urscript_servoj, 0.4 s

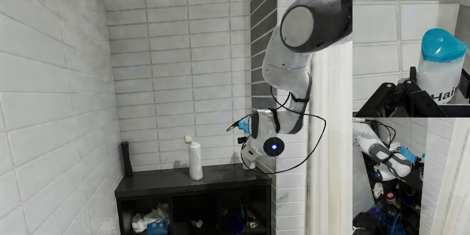R joints 4 35 -24 -112 -156 138 -2, 708 -299 476, 80 -57 -17, -58 -82 0, 54. Camera 79 439 738, 89 -44 -13, -45 -89 -7
servoj([0.0733, 0.6189, -0.4253, -1.9495, -2.7239, 2.4053, -0.0288])
rq_move(98)

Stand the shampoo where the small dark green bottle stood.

servoj([0.1326, 0.6231, -0.4195, -1.9480, -2.5303, 2.3897, -0.1460])
rq_move(214)
